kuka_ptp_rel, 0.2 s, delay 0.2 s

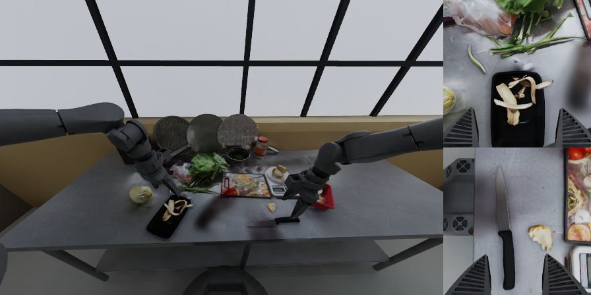R joints 89 -62 -173 -117 39 -18 37, 403 -305 100, 3 19 -98, 100 1 3, 81. L joints -60 75 118 -114 -134 64 43, 448 286 169, 15 -6 -99, -35 -94 0, 119. Base. Camera 53 24 672, 84 0 -54, 0 -100 0

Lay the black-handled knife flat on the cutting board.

R: PTP_REL {A1 -6.53, A2 -2.19, A3 4.20, A4 -0.15, A5 -2.18, A6 -2.21, A7 -0.67}
R: GRIP(83.3)
